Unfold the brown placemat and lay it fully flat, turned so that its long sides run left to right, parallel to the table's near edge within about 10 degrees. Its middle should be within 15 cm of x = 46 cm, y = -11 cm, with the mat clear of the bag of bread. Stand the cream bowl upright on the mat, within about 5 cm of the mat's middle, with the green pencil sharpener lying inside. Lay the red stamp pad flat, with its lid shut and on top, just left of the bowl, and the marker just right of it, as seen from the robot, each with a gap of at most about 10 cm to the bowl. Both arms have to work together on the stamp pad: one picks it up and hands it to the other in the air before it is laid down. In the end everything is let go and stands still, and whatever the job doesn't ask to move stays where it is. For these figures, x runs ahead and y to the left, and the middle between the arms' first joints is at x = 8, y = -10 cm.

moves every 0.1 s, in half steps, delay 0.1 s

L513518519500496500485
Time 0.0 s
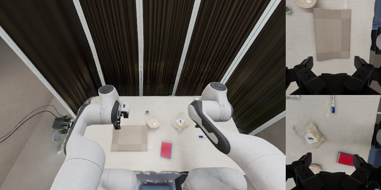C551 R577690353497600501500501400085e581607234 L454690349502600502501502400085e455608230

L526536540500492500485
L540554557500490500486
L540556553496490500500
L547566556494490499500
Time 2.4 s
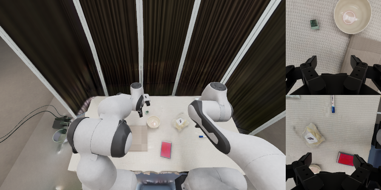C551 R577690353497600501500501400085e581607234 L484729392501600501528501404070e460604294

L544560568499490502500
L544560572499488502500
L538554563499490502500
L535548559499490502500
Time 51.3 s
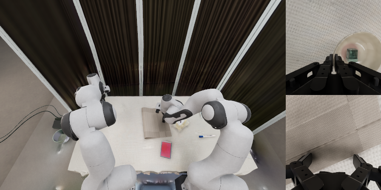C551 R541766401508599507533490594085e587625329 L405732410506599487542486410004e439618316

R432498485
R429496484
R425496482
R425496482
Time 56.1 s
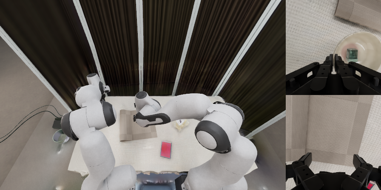C551 R491732373500600500597500525085e567609306 L405732410506599487542486410004e439618316

hold
R497502503
R496506505
R494506504
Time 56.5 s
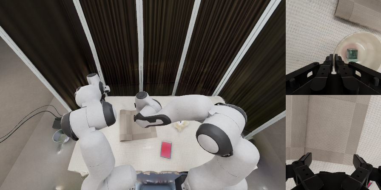C551 R492730373501600501597499526085e567607303 L405732410506599487542486410004e439618316

R495506502
R495506502
R495506502
R495506502
R495506502
R495506502
R495504502
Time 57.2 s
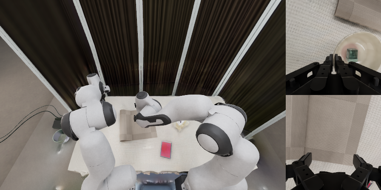C551 R492731373500600501596499526085e567607303 L405732410506599487542486410004e439618316

R496500505
R496498505
R498496505
R499496502
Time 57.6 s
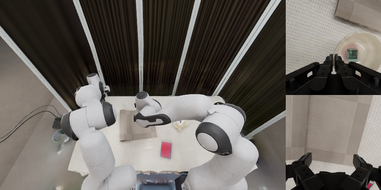C551 R491731373500600500596500526085e567608304 L405732410506599487542486410004e439618316

hold
hold
hold
R495520517501484492500
R486540536502468486500
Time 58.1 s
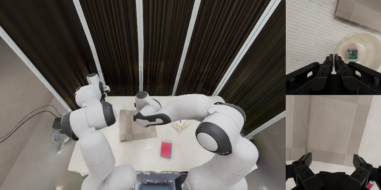C551 R491731374500600500596500527085e566609305 L405732410506599487542486410004e439618316

R477560551504456480500
R466576562504452480500
R462582566504450480500
R461582568505448478500
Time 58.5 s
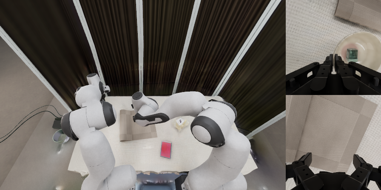C551 R489737380508600504588491546085e564614313 L405732410506599487542486410004e439618316

R463576569506448476500
R462570571508448477500
R466564562509456480500
R472562553507464484500
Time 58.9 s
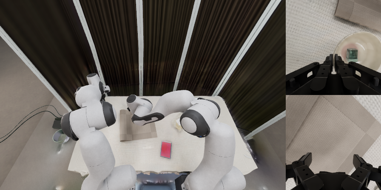C551 R485750388516598508572482567085e558625325 L405732410506599487542486410004e439618316

R479560537507478490500
R486558527505488494500
R492544518506494496500
R491532516507496499500
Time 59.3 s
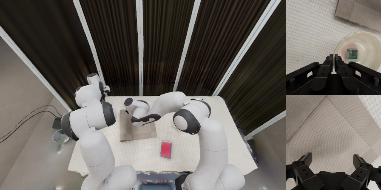C551 R484760392520597510564479574085e554633330 L405732410506599487542486410004e439618316

R489520515507496499500
R487514514509496500500
R489508515509498500500
R490506513508498501500
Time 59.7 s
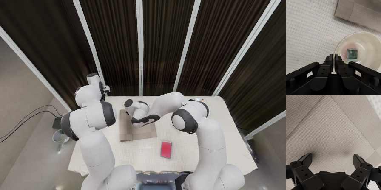C551 R484764392521597510562478575085e553635332 L405732410506599487542486410004e439618316

R501506513508498501500
R512506512508498501500
R528506510508498501500
R543506506506498501500
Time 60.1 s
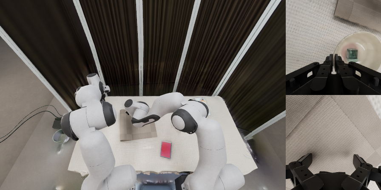C551 R484764393521597511562478575085e553635332 L405732410506599487542486410004e439618316

R556504503506498501500
R566498499
R570492496507498499500
R570484494507498499500
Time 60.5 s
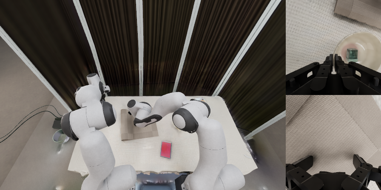C551 R489767394520597511563478575085e555635333 L405732410506599487542486410004e439618316

R571480492507496499500
R569478491507496499500
R569478491507496499500
R570478490505496498500
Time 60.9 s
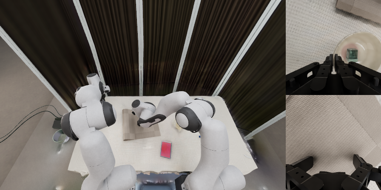C551 R497767394521597511563478574085e558632332 L405732410506599487542486410004e439618316

R570480490505496498500
R570482490505496498500
R570482490507496499500
R571482488506496501500
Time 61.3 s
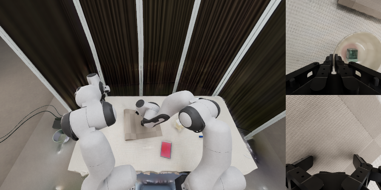C551 R505767394521597511563478574085e562629331 L405732410506599487542486410004e439618316

R571482488506496501500
R572482486505496498500
R571482488505496498500
R569482487505496498500
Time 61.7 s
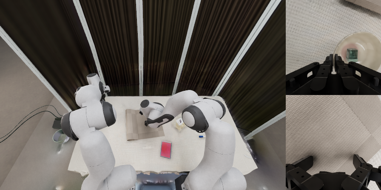C551 R513767394520597511563478574085e565627329 L405732410506599487542486410004e439618316

R569482487507496499500
R569482487507496499500
R570482485504496500500
R570482485504496500500
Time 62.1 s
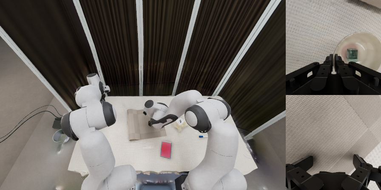C551 R521767393521597512563478574085e568624328 L405732410506599487542486410004e439618316

R570482485504496500500
R569482487505496498500
R568482484505496498500
R566482484505496498500
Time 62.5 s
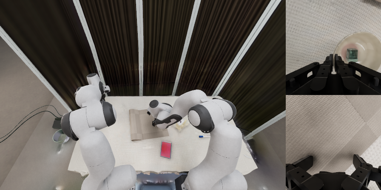C551 R529767393520597511563478574085e571622326 L405732410506599487542486410004e439618316

R550482485504496500500
R549482484504496500500
R543482486504496500500
R543484486505496498500
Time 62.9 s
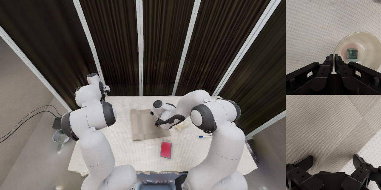C551 R536767393520597511563478574085e574621325 L405732410506599487542486410004e439618316

R537484486505496498500
R534484487505498498500
R532484486
R532484486
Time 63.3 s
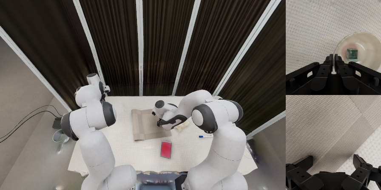C551 R539767393521597512563478574085e575620325 L405732410506599487542486410004e439618316

R534484487504496500500
R534484487504496500500
R532482488504496500500
R525482487
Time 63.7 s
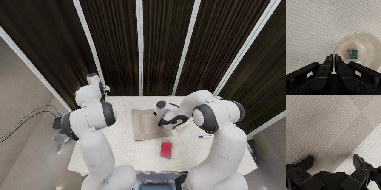C551 R542767392520597512563478574085e576620324 L405732410506599487542486410004e439618316

R518482488505496498500
R515484487505496498500
R512484488
R512486488
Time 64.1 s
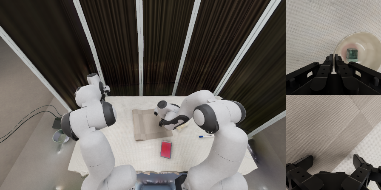C551 R543766392521597512562477575085e576619323 L405732410506599487542486410004e439618316

R509488489
R505492494
R502498496
R498504499
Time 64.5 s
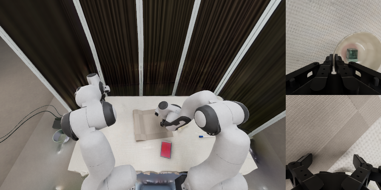C551 R545764391521597514561475575085e576617321 L405732410506599487542486410004e439618316

R496508500
R496510500
R496510500
R495510502
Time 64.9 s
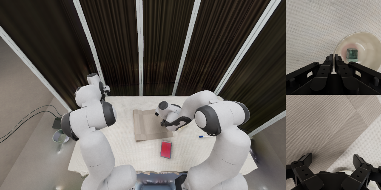C551 R545763391521597515562475575085e576617320 L405732410506599487542486410004e439618316

R495508502
R495508502
R495508502
R495508502
R495506502
R496504505
R497500507
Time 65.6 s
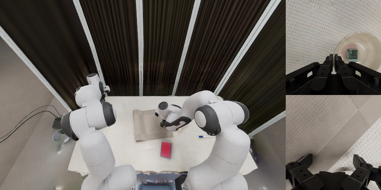C551 R545765390521597514562476575085e576617321 L405732410506599487542486410004e439618316

R496498509
R496496509
R496496509
R498496505
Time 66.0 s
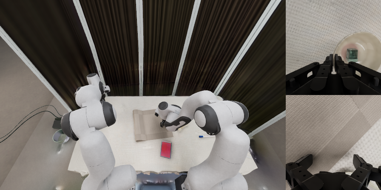C551 R545765390521597514562476575085e576617321 L405732410506599487542486410004e439618316

R498498504
hold
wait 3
R500500496500488500500
R501500492500474500500
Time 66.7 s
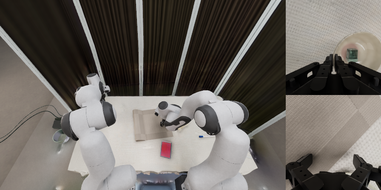C551 R545765391521597514562476575085e576617321 L405732410506599487542486410004e439618316

R501500487499464502500
R504500482497458501500
R509500475497456501500
R515500472497454501500
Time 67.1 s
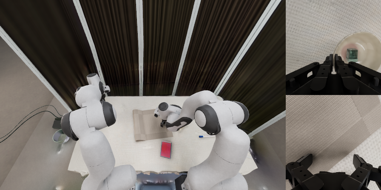C551 R543765392518597519549475584085e577617321 L405732410506599487542486410004e439618316

R518498469496454500500
R521496468496454498500
R521494472498468499500
R521492478499480497500
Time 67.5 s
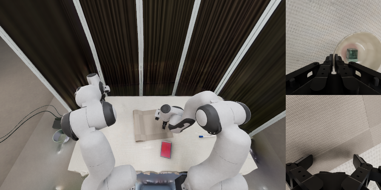C551 R543766390513597521529476592085e578617321 L405732410506599487542486410004e439618316

R519490482499490497500
R518488484499492497500
R515470485
R515454485
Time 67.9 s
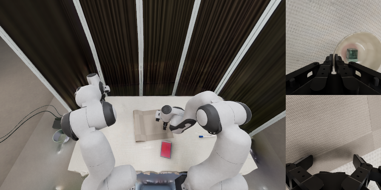C551 R543766389512597522524476594085e579617321 L405732410506599487542486410004e439618316

R509444484499502497500
R503436484498510499500
R491446481495526498500
R483460479493540497500
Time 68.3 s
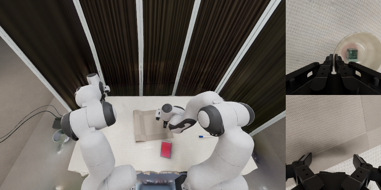C551 R542762389511597521526477594085e579615319 L405732410506599487542486410004e439618316

R474472480489548495500
R468480484489554495500
R462484492490556498500
R456486496490558498500
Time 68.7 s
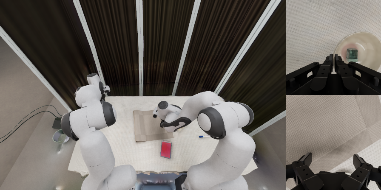C551 R538759387516598513545481587085e577614317 L405732410506599487542486410004e439618316

R451492496489558500500
R450500495487560499500
R448504494485560500500
R446506493484560502500
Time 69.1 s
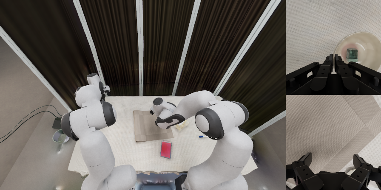C551 R533757386519598504568484572085e574615317 L405732410506599487542486410004e439618316

R443506495484558502500
R443506495486558502500
R443504495484558502500
R442502494484558502500
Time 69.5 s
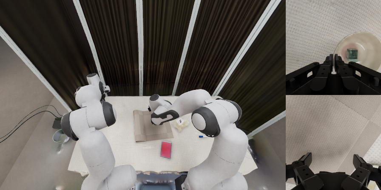C551 R526758386518598493585488551085e572618321 L405732410506599487542486410004e439618316

R442502494485558500500
R440500493485558500500
R446510493487550501500
R455518493488542501500
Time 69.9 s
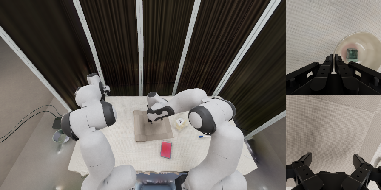C551 R520758385515597483596490526085e570621325 L405732410506599487542486410004e439618316

R469518495490528502500
R480520496493518501500
R486518496493510501500
R486516496496508500500
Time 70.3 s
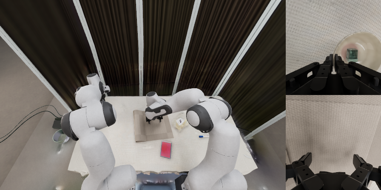C551 R517762385512597479599491514085e569625328 L405732410506599487542486410004e439618316

R486512498497506501500
R486512498497506501500
R485514500
R486514502
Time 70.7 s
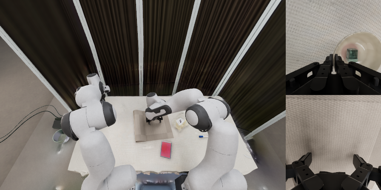C551 R517764384512597477599491513085e569626329 L405732410506599487542486410004e439618316

R486510502
R486508502
R486508502
R486506502
R488506503
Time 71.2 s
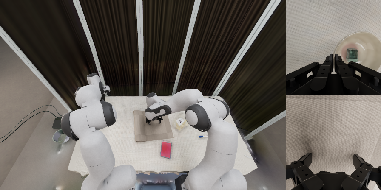C551 R517765384512597477599491513085e568627330 L405732410506599487542486410004e439618316

R488506503
R488506501
R489506500
R492504499
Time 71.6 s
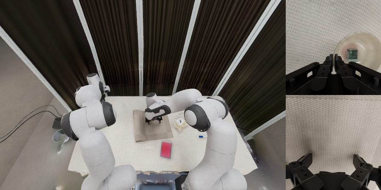C551 R516765384512597477599491512085e568627330 L405732410506599487542486410004e439618316

R496500498
hold
R500496500
R500496500
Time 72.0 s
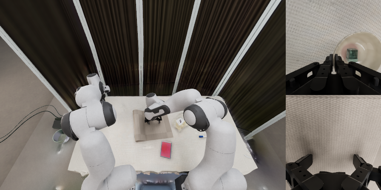C551 R515766385511597477599492511085e567628331 L405732410506599487542486410004e439618316

R501496498
R501496498
R501496498
R501496498
R501496498
R501496498
R501496498
R501496498
R501496498
R501496498
R501496498
R501496498
R501494498
R500490500
R502488501
R502486501
R488488497
R474492495
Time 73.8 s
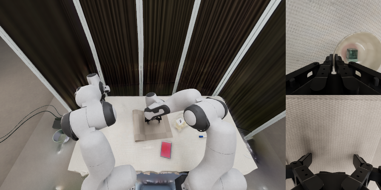C551 R514765385511597477599492511085e567627330 L405732410506599487542486410004e439618316

R460498491
R453500492
R450502493
R451506496
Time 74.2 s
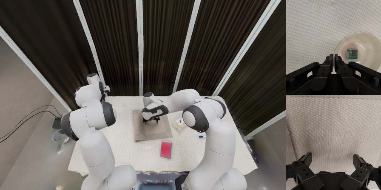C551 R509763383511597478599492512085e565627330 L405732410506599487542486410004e439618316

R451510498
R448514499
R443514501
R436514500
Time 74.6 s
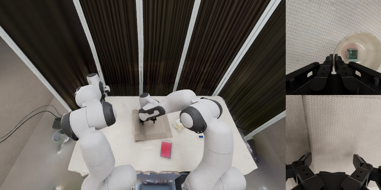C551 R502762382511597478599492512085e562628329 L405732410506599487542486410004e439618316

R428506499
R420498497
R412494496
R408494496
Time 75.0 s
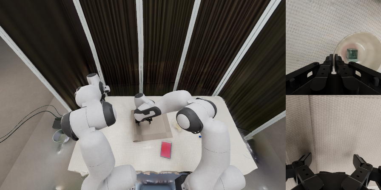C551 R492761381511597478599492512085e557630330 L405732410506599487542486410004e439618316

R405496497
R403500496
R419480499
R434456501
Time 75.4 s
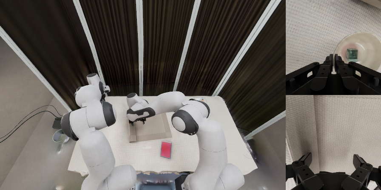C551 R478758378511597478599491513085e552633330 L405732410506599487542486410004e439618316

R468430503502504501500
R494412504505504502500
R549404493516506507500
R595398483526508510500
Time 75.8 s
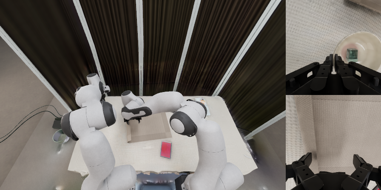C551 R470749378509597479599493512085e550631327 L405732410506599487542486410004e439618316

R634398470536508514500
R624426468529506509500
R634428459530504507500
R599456465520502504500
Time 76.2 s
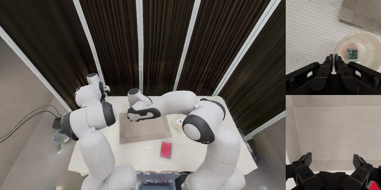C551 R481735377502600492600499508085e559616315 L405732410506599487542486410004e439618316

R566476475514500504500
R540492485508500501500
R520502494
R512506499
